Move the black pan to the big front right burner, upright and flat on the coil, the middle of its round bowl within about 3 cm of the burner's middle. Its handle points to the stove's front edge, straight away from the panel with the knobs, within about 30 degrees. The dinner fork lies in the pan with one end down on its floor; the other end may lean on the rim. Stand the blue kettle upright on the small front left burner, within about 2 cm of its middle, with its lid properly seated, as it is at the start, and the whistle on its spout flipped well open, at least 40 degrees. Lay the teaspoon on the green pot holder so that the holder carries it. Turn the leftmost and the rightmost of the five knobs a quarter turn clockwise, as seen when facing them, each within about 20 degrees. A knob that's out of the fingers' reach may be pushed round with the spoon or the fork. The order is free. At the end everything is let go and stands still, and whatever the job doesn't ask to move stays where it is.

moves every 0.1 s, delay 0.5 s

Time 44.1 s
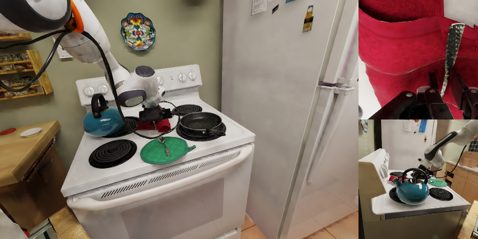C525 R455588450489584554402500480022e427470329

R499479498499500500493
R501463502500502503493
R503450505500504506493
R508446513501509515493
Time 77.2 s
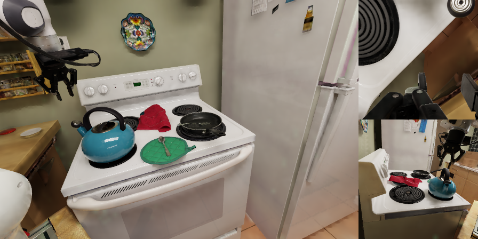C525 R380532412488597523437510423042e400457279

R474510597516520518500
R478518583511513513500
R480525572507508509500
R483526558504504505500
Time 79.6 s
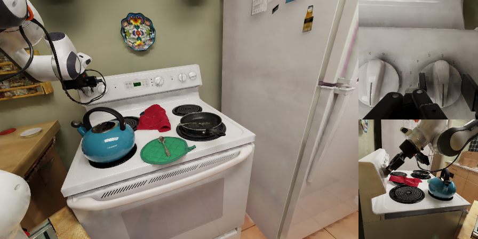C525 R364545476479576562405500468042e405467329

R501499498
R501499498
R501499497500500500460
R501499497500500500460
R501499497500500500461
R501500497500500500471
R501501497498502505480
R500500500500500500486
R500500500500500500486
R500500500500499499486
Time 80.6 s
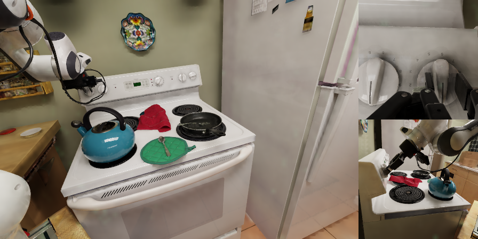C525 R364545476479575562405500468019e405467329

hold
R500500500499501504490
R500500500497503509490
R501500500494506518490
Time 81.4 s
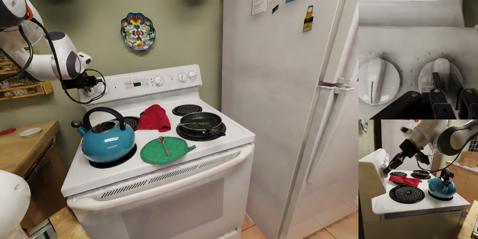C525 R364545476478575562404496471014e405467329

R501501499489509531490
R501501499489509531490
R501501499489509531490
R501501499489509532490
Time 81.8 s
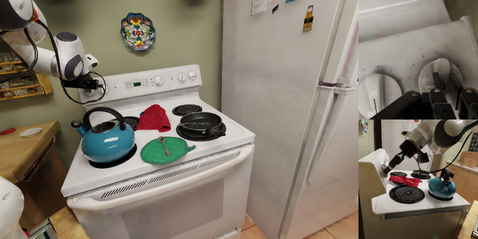C525 R364544476464572559407469482014e408467329

R501501499490509532490
R501501499490509532490
R501501499490509532490
R501501499490509532490
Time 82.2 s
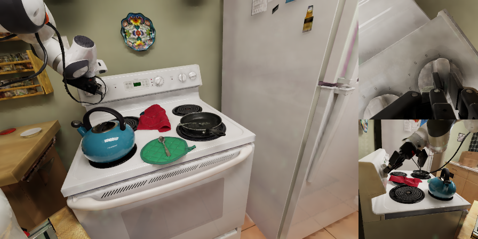C525 R364544476450565557420440497014e413468331

R501501499491509532490
R501502499491509532490
R501502499491510532490
R501502499493508526490
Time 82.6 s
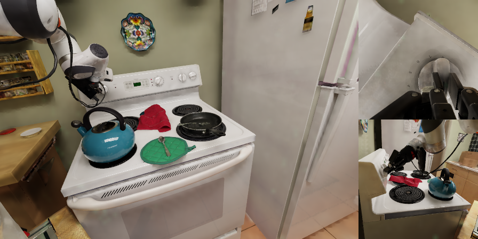C525 R364544476437553557443419513014e417470332

R501502499495506520490
R501502499497504513490
R501502499499502508490
R501502499500501504490
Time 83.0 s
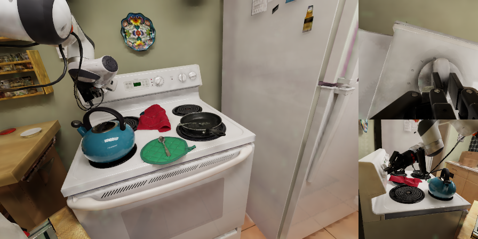C525 R364544476429537560474407527014e422472334

R501502499
R501502499
R501502499
R501502499
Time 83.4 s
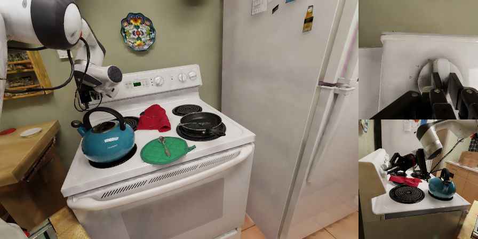C525 R364544476427529562490406532014e426473334

R501502499
R501502499
R501502499
R501502499
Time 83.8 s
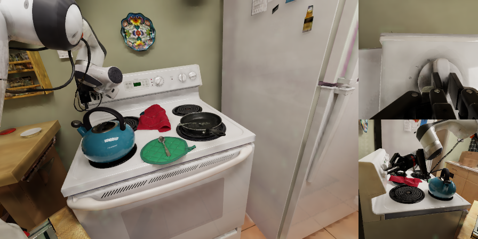C525 R364544476427528562491406533014e426473334

R501502499
R501502499
R501501499500500500536
R501501499500500500536
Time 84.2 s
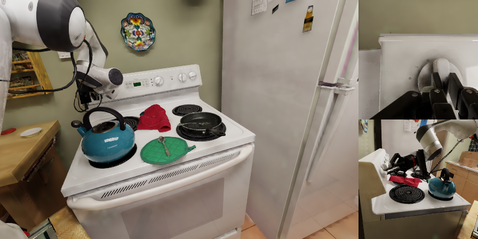C525 R364544476426527562492406532014e427474335

R510498491500500500535
R518491485500501500526
R533482473500501500517
R545476460500501499508
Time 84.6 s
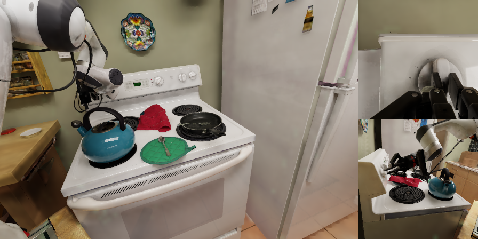C525 R364544476426527562492405532015e428474334

R542476459
R535479462498502497500
R517485473498502497500
R503489483497501498500
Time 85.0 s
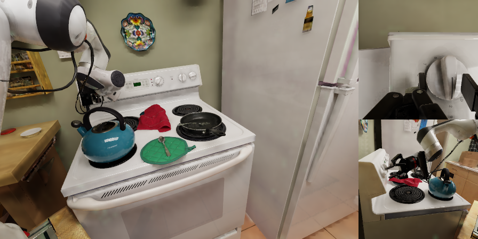C525 R369546473426526562494405532050e428472331

R496491491497501498500
R495492496
R497491499
R498491500
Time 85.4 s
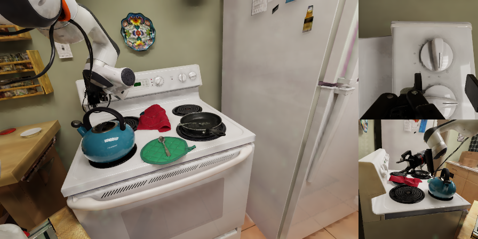C525 R382541463426525563494405530050e425466322

R498491501
R498493501
R498496501
R499498501
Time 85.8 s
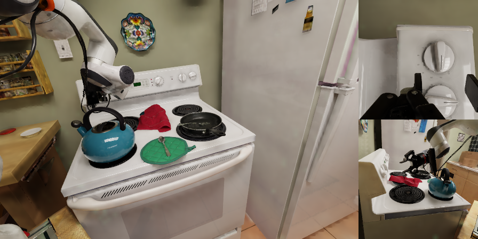C525 R381541461427527562492405532050e421463319

hold
hold
hold
hold
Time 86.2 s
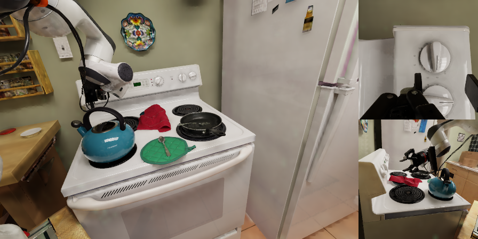C525 R381539461427528563492406533050e420463318

hold
hold
hold
hold
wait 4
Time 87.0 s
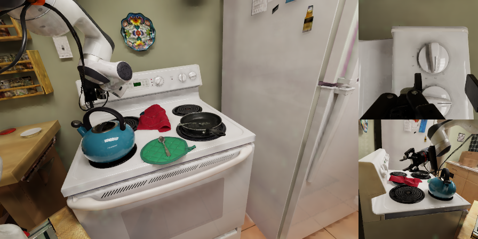C525 R381538461427528563492406533050e419462318

hold
hold
hold
hold
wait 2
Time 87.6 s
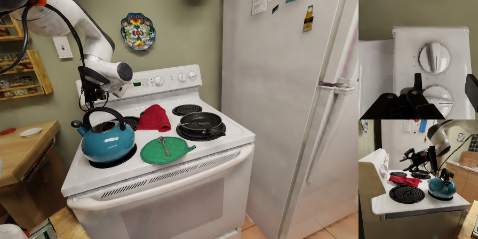C525 R381539461427528563493406533050e419463318

hold
hold
hold
hold
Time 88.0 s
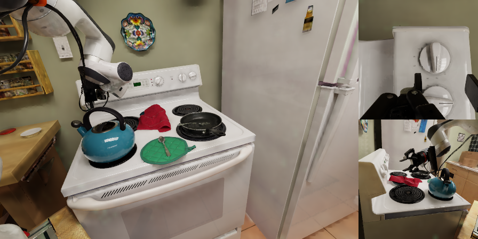C525 R381539461427528563493406533050e419463318

hold
hold
hold
hold
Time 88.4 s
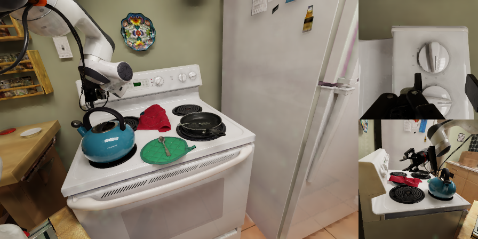C525 R381539461427528563492406533050e419463318

done
